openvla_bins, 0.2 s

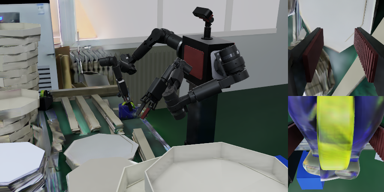R -101 83 2251, 26 87 42, -33 -33 88, 73. L -17 102 1777, -55 82 -16, 56 50 66, 38. Camera 920, 0 -94 -34

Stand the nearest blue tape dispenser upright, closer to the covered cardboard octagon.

127 127 127 128 128 128 255 128 128 128 128 128 128 119
